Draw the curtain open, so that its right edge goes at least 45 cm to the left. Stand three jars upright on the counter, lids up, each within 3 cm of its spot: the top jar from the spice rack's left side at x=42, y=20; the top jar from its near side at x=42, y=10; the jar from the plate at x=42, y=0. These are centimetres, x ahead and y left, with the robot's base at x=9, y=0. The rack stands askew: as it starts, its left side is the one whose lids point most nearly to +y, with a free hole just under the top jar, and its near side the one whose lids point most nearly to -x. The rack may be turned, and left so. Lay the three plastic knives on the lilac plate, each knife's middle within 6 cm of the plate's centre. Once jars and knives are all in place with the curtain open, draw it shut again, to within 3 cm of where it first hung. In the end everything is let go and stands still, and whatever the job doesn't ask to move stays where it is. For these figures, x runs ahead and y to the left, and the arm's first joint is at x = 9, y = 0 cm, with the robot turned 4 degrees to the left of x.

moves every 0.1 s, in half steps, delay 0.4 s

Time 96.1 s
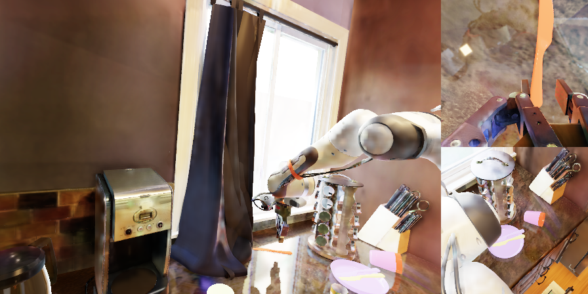C506 R576621475500600499507501600034e607497377

R497542521506498501500
R495534521506496501500
R496530519506496501500
R496530519506496501500
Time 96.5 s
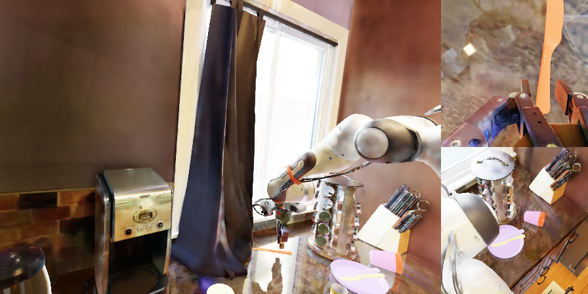C506 R577629474500600497509503600034e606500379

R496528519506496501500
R496524519506496501500
R498522518507496503500
R497520517507496503500
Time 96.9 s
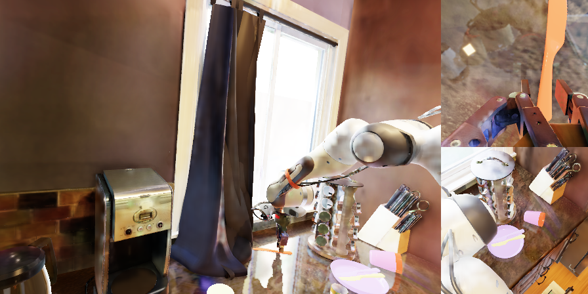C506 R577632474501600497509503600034e605502380

R497518517506496501500
R499518516506496501500
R499518516506496501500
R499518516506496501500
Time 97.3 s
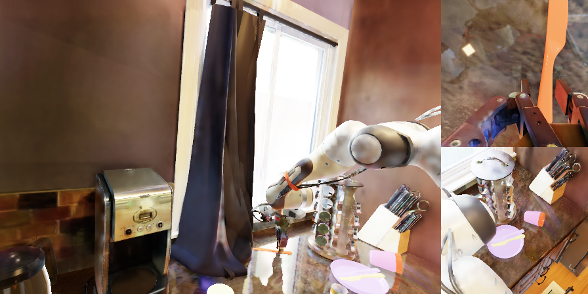C506 R576633475500600497509503600034e605503381

R497516517506496501500
R497516517506496501500
R497514517506496501500
R498512511506496501500
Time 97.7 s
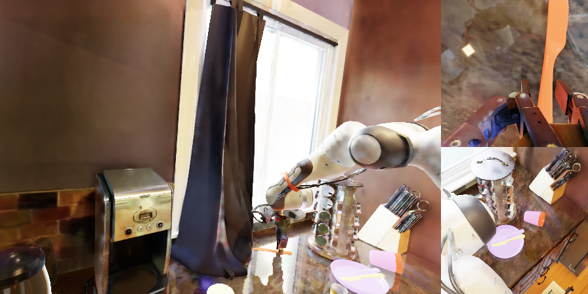C506 R577634475501600497509503600034e605503381

R498510508
R500500500500500500500
hold
hold
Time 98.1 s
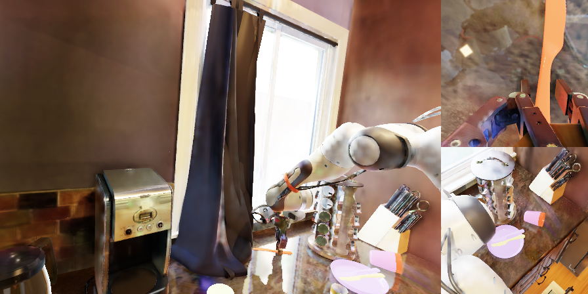C506 R576635476500600498509501600034e605504381

hold
R501498497
hold
hold
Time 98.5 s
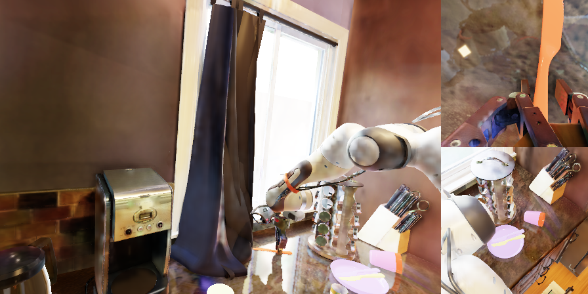C506 R576635476500600499509501600034e604504382

hold
R501498497500500500466
R501498497500500500466
R501498497500500500469
R502498496499500498479
R502500496499500498486
R502500496499500498486
R502500496499500498486
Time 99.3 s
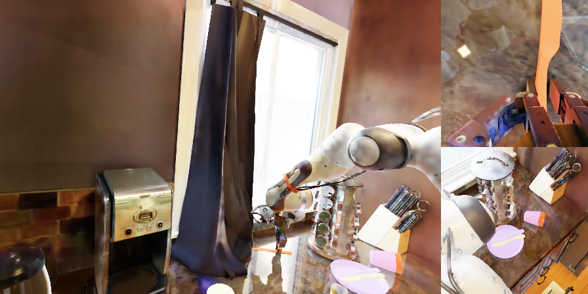C506 R576635476500600499509501600014e604504382

R502498496
R502498496
R502500496
hold
R501486497
R501472497
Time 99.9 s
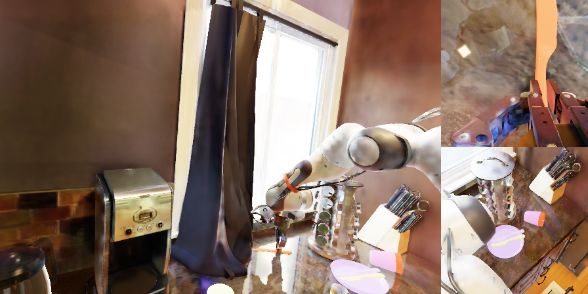C506 R576635476500600499509501600014e605504382

R502446499
R501422502
R502420503
R502426503
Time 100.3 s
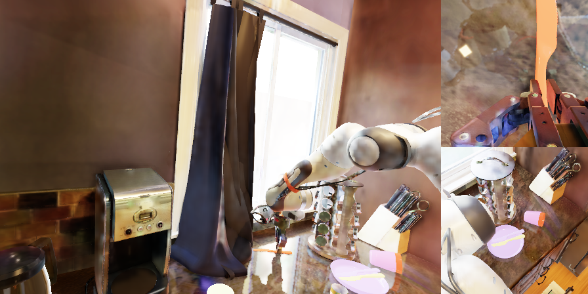C506 R576635476500600498508502600014e605503381

R505452504
R508472502
R508488502
R508492502
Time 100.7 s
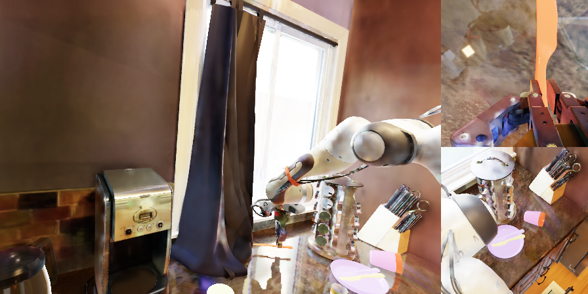C506 R575626476499600497509503600014e606500379

R508492502
R508492502
R506492501
R503494501
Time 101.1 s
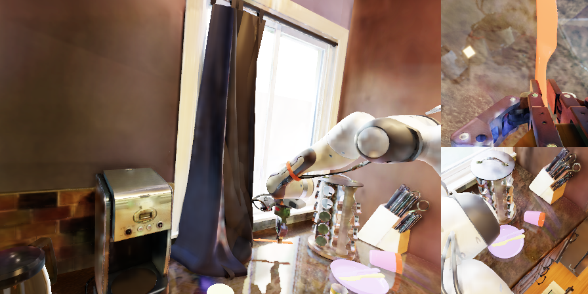C506 R575623476499600497509503600014e606499378

R502494499
hold
hold
hold
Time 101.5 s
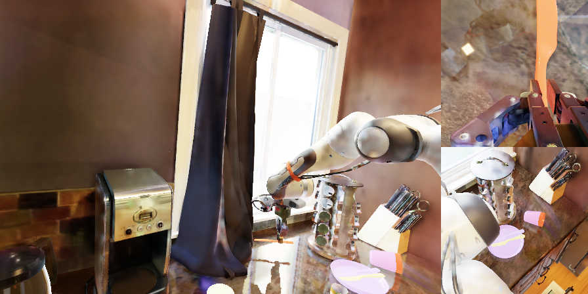C506 R576623476501600498508502600014e606498378

R499502503
R498502504
R498502504
R498502504
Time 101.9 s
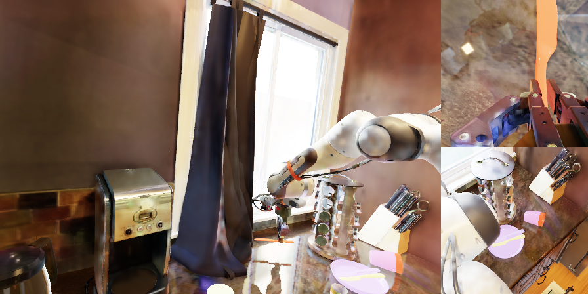C506 R576622475501600498509502600014e607498377

hold
hold
hold
R516498491
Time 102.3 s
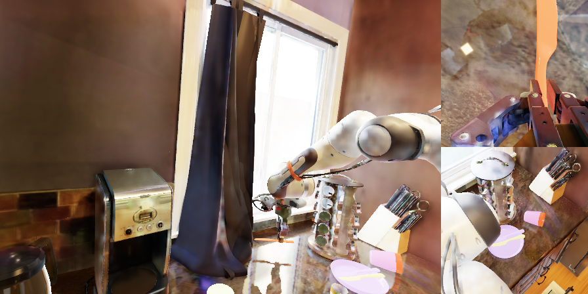C506 R576622476501600499509501600014e607497377

R534492482
R571480459500496500490
R601466438499494498490
R620458403499490498490
R627456377499488498490
R607464352500488500490
R585474338498488501490
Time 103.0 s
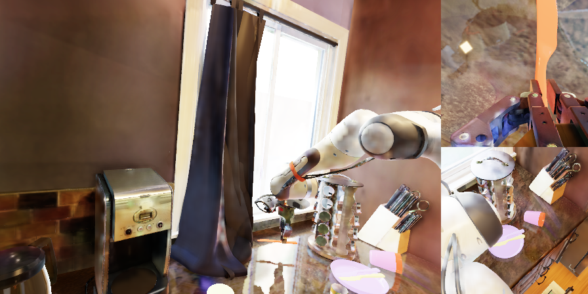C506 R584622473503600499509501600014e609494374

R588484345498488501490
R596490361500488500490
R627492391502488499490
R651494416503488501490
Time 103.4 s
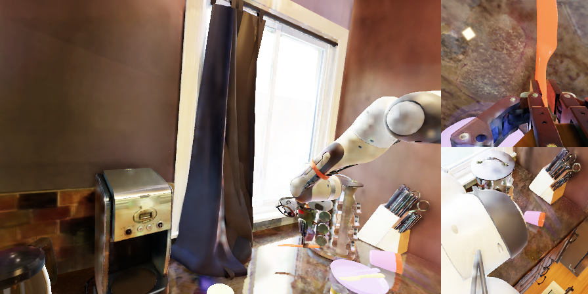C506 R601618457506600499506501600014e618484364

R668494441501488502490
R678492458501488502490
R661496473502488499490
R640500482502488499490
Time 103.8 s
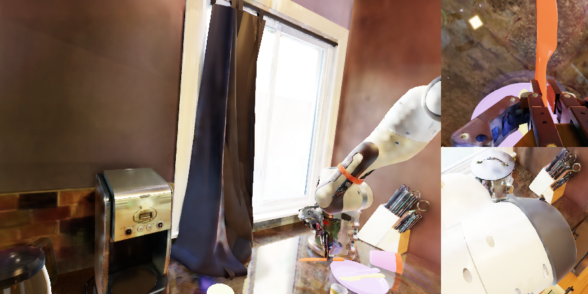C506 R618619439508600498502502600014e627476353

R594518492503490501490
R559534498503492501490
R529542504500494500490
R516546509
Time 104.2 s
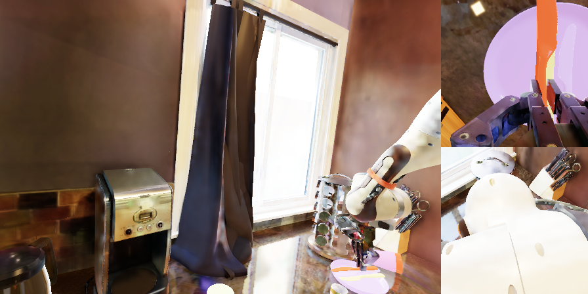C506 R644620432509600498499502600014e635474350

R512540514
R510532518
R510520518
R511510519
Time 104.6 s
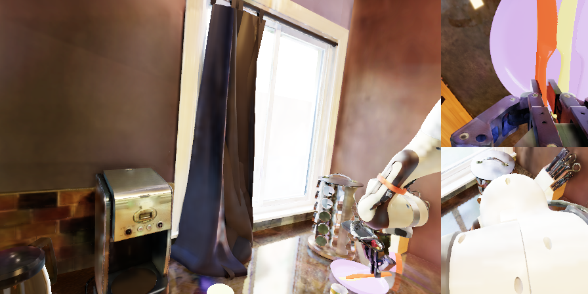C506 R650625430509600499496501600014e636475351

R511504519
R509500520
R509500520
R509500520
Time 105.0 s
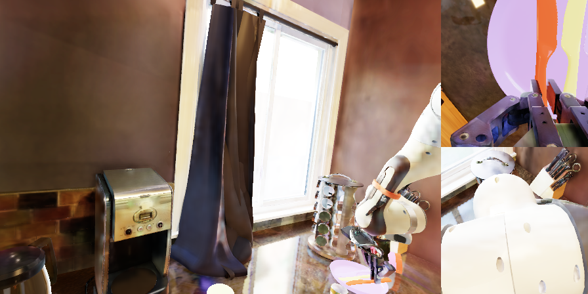C506 R650628429510600499496502600014e634476355

R510502518
R508502512
R503502505
hold
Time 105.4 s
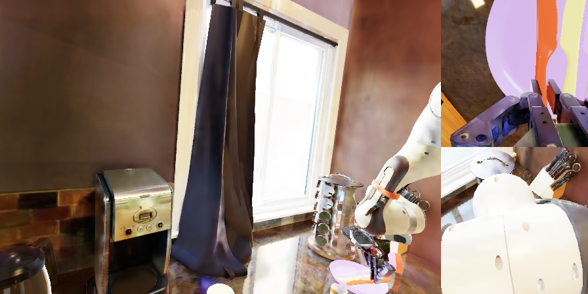C506 R651628430509600499496501600014e634476356

hold
hold
hold
hold
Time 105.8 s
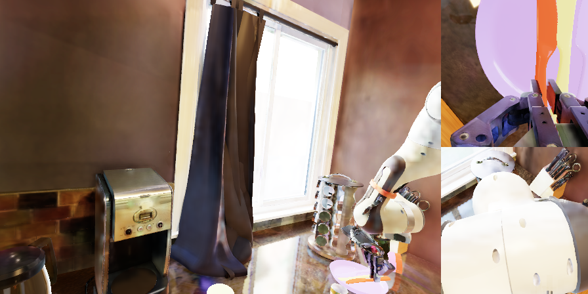C506 R652629432509600499495501600014e633477357

hold
hold
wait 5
R498496501501500502521
R498496501501500502521
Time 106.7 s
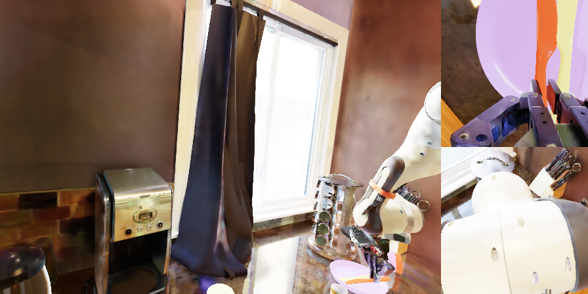C506 R652629432509600499495502600014e633477357

R498498501501500502521
R500498500500500500512
hold
hold
hold
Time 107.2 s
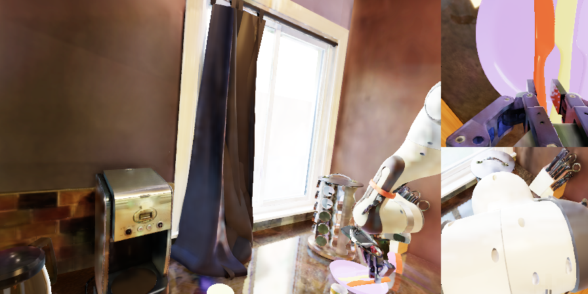C506 R652629432509600499496501600032e633477357

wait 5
R500482500
R500462500
R493428505503494498500
R484402509506492498500
R451386521511478495466
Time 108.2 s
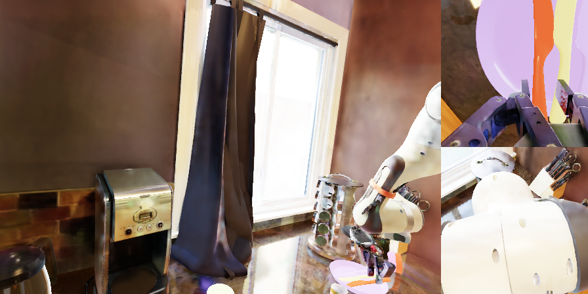C506 R651628432509600499496502600035e634476356

R421380530515466494466
R395378541519452492469
R379380546520444491478
R374382550522440490488
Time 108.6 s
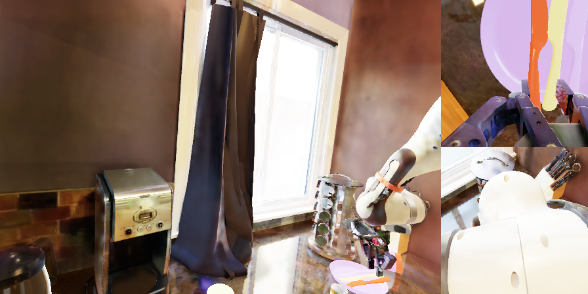C506 R650618434510599501489500599032e637474348

R374384553521438488500
R378386555523436487500
R379388556521434485500
R380388558521432485500
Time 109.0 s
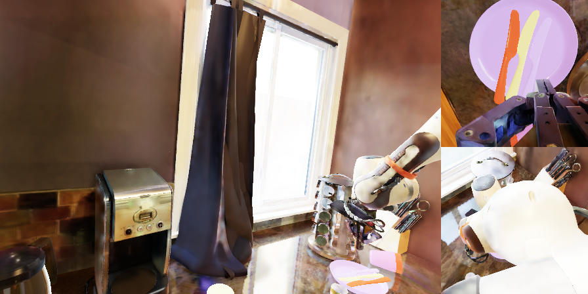C506 R633599441511598514462491592000e642471335

R378390559521432485500
R376390560521432485500
R376392560520432484500
R375392561522432483500
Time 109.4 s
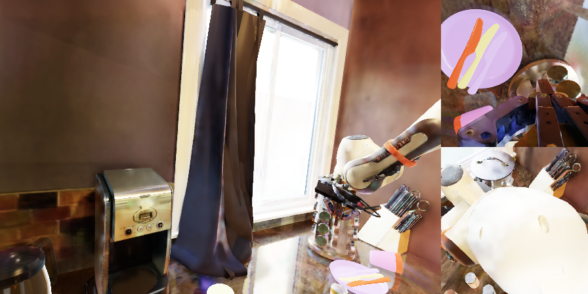C506 R614581449509595529434484573000e643470329

R373392563522432483500
R370394565522432483500
R367396567521432485500
R360402569520432486500
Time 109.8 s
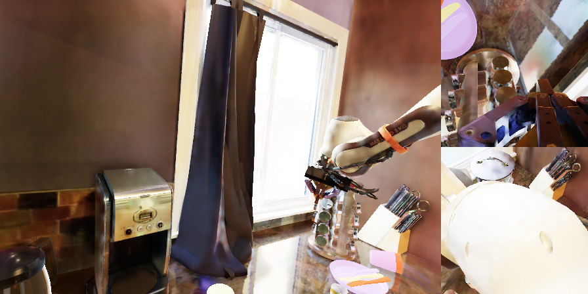C506 R596563457502591542412481544000e643470328

R355404575520432486500
R353406579521432485500
R351406583523432487500
R350408586524434489500
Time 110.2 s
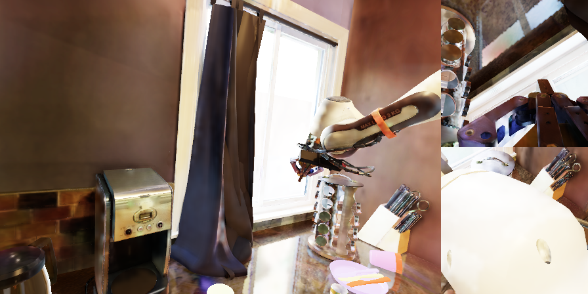C506 R579544464492585552402485509000e641470330

R349408591525436487500
R353416608532448493500
R357426620538458498500
R374450625539474505500
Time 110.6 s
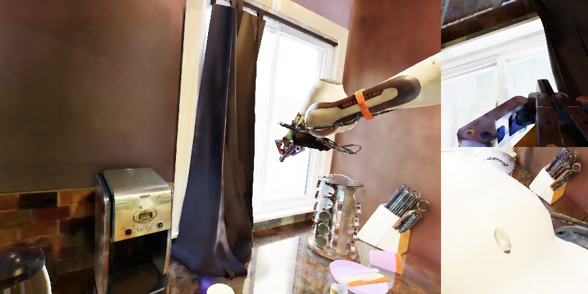C506 R561527472477581555404491474000e636471335

R390470626538486510500
R415490606530496509500
R435500588524498507500
R451504567518500505500
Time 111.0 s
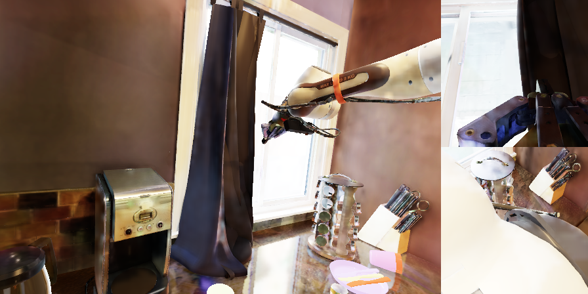C506 R543511484463572559413496450000e626473343

R460504552515500504500
R467508537511500505500
R472512526508500504500
R474514523507498503500
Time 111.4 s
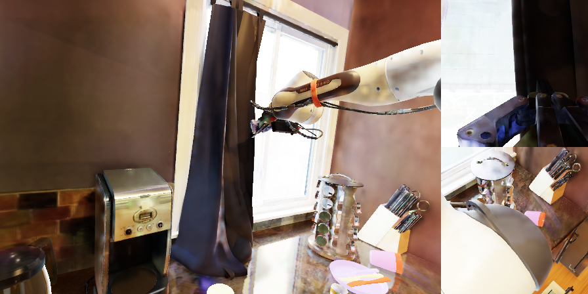C506 R535509495459563566414499448000e618476350

R476516519
R476516519
R476518519
R478518517
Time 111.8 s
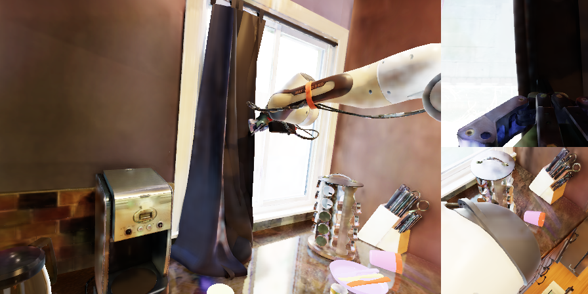C506 R534507497459561568414499449000e616478351

R486514515
R492506510
R499498503
R502494499
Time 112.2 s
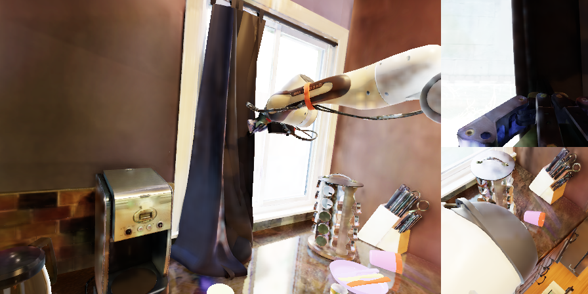C506 R532509498458559569415499448000e615478352

R504494495
R503498493
R503500493
R503502493
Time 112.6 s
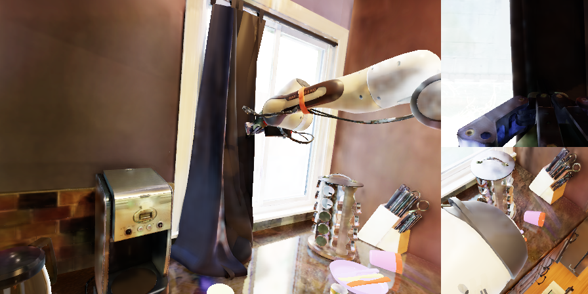C506 R531510500458558569415500448000e613479354

R503502493
R503502493
R503502493
R503502493
R498502501
R496502508
R495502511
R493502515
R489502520
R487502523
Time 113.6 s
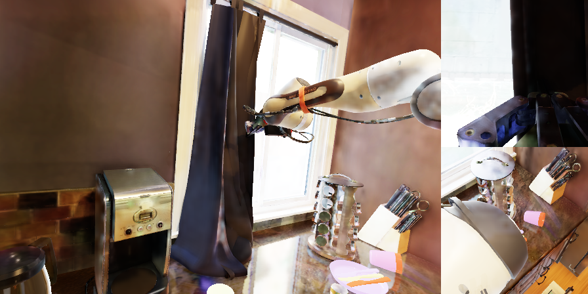C506 R531509500458558569415500448000e613479354

R485502527
R484504530
R485504532
R488504528
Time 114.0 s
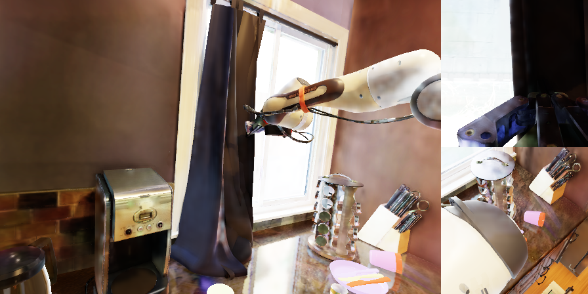C506 R531509500457558569415499448000e613480355

R489504522
R491504518
R491504518
R491504518
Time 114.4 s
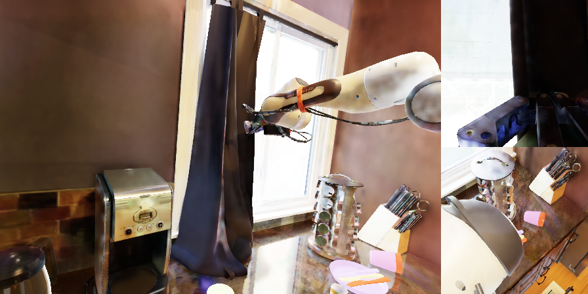C506 R530509502457558569415499448000e612481356

R491504518
R491504518
R491504518
R491504518
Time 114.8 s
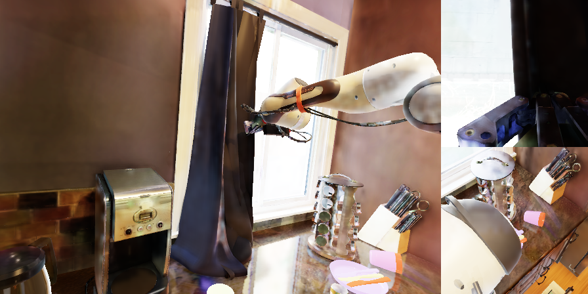C506 R530509502457559569415499448000e612481356

R491504518
R491504518
R491504518
R491504518
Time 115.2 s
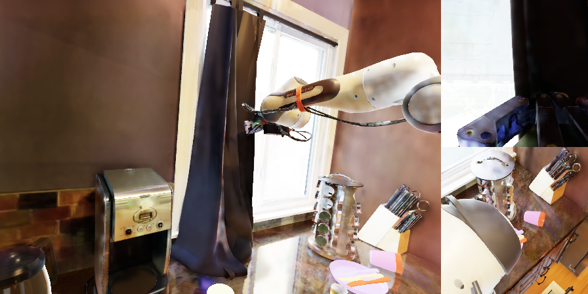C506 R530509502457560568415499447000e611481356

R491504526
R490504531
R505504540504506499500
R518504548506508501500
R534504557507510500500
R547504565508512502500
R555504569510514500500
R555504569511514502500
R555504569513514501500
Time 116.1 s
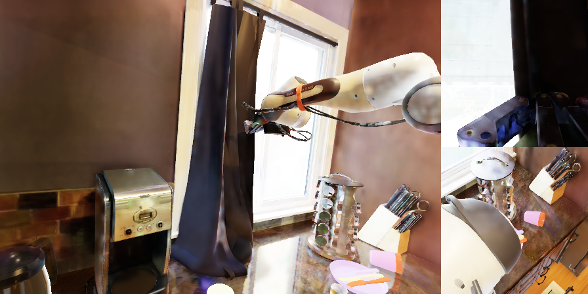C506 R531509503457560567415498448000e612481357

R554502568513512501500
R554502568513512501500
R555502569516514501500
R555502569516514501500
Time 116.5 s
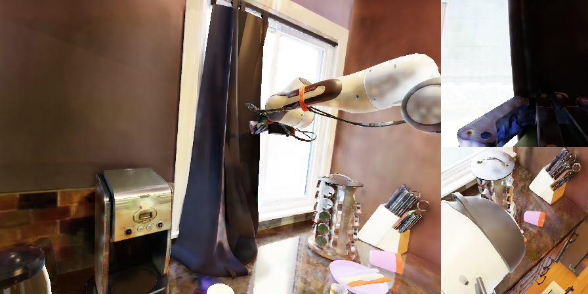C506 R539509507460560569413498451000e613481358

R552502569516514501500
R552502569516514501500
R552502569517514503500
R551502567517514503500
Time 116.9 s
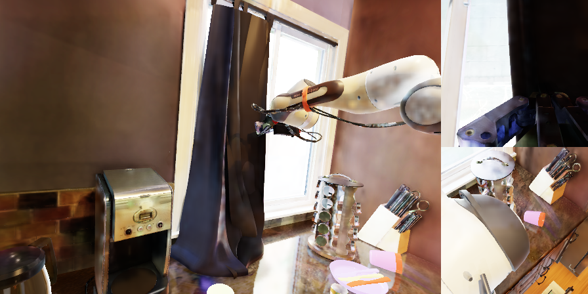C506 R546509512463560571411498455000e614481359

R549502568517514503500
R548502567516514501500
R548502567516514501500
R546502568516514501500
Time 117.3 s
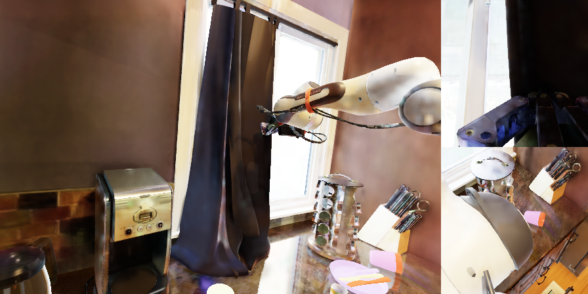C506 R555509516465558573409498458000e616482360

R546502568516514501500
R545500566516512501500
R545500566516512501500
R545500566514512500500
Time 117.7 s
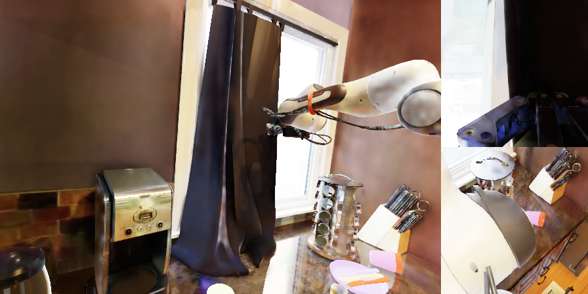C506 R562509520468557576407498463000e617482362

R542500565514512500500
R541500564513512501500
R541500564513512501500
R541500564514512500500
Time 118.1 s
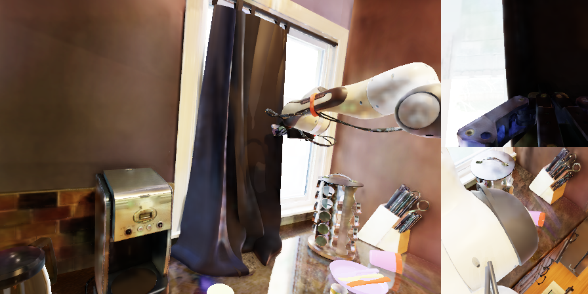C506 R571509525471555579406499467000e618483363

R540500565514512500500
R538500563514512500500
R537500562514510500500
R537500562514510500500
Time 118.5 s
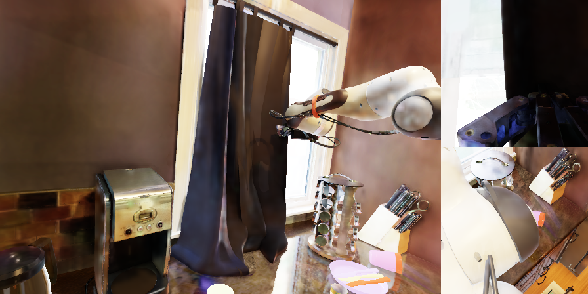C506 R579509529475554581404499471000e619484366

R536500563514510500500
R535500561514510500500
R533500560514510500500
R533500560514510503500
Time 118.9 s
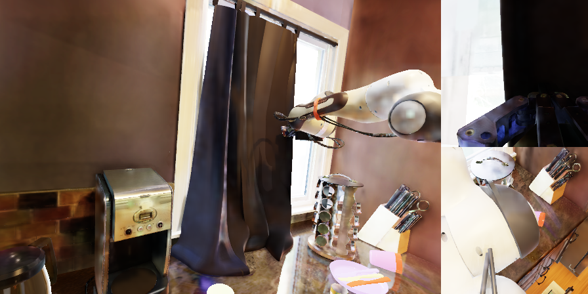C506 R587509534478552583403499475000e619485368

R531500559513510501500
R531498559513510501500
R531498559513510501500
R530498557513510501500
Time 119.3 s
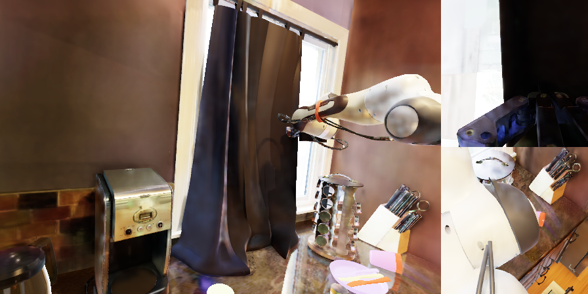C506 R595509538482550585402500480000e620487371

R530498557514510503500
R530498557514510503500
R530498557514510503500
R528498556513508501500
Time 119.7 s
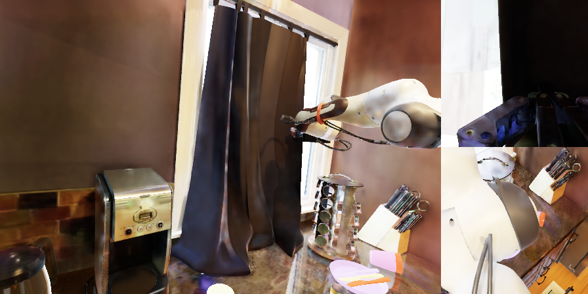C506 R603509543486549586401500484000e621490374

R527498554513508501500
R523498552513508501500
R518498548513508501500
R504498538511506502500
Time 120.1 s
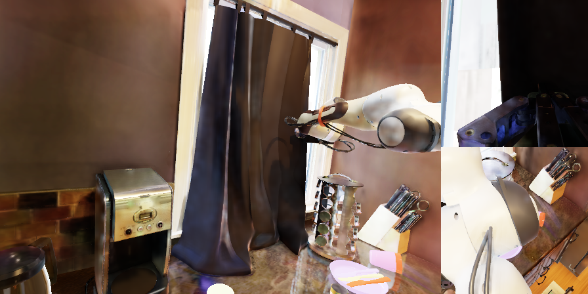C506 R611509547490547588401500488000e623492378

R490498531511504502500
R481498525509502503500
R474498523509502503500
R473498521509502503500
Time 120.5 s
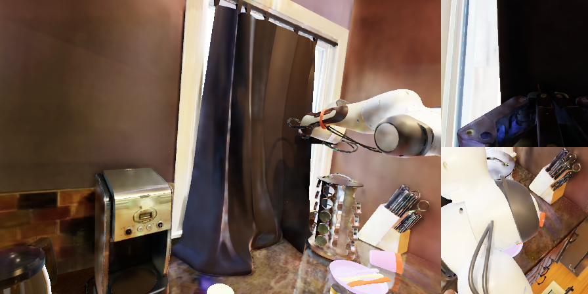C506 R618510551493546589400501491000e624495381

R471498522509502503500
R471498522509502503500
R471498522509502503500
R471498522509502503500
